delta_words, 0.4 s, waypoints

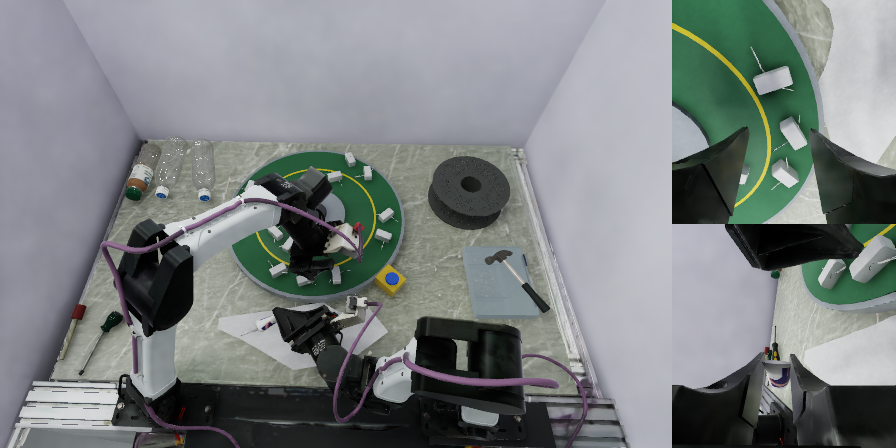R -106 752 276, -50 9 86, 35 93 10, 26. L -45 780 398, 44 89 -16, -20 -7 -98, 63. Camera 867, 0 84 54, 100 0 0

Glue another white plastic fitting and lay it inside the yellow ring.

R left 1 tipaway 0 close 6 L right 25 up 12 away 1 tipaway 6 ccw 9 tipright 3 open 1
